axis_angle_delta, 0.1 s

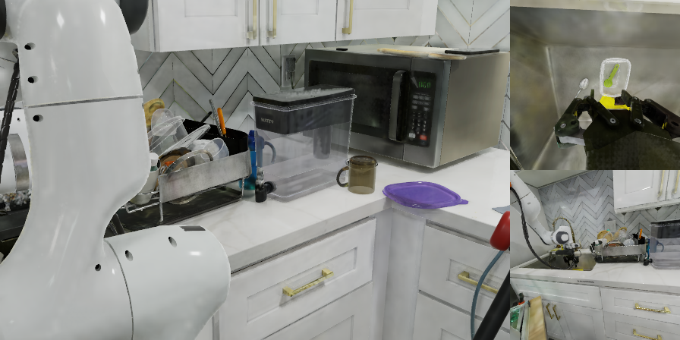R 435 278 -44, -2 0 -100, -62 78 2, 66. Camera -475 -126 474, 95 -4 -30, -4 -100 0

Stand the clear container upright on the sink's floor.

position: -0.6 -0.5 6.9; rotation: -0.30 -0.76 -0.58 0.9; gripper: 8.3
